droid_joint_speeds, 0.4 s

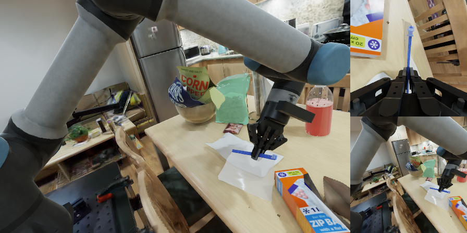R joints -197 -38 73 -86 -100 99, 579 -78 100, -65 2 -76, -70 38 60, 4. Camera 229 -387 457, 35 86 -38, 86 -46 -24

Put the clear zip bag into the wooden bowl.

[0.05, -0.39, 0.09, -0.01, 0.15, -0.37, 1.00]
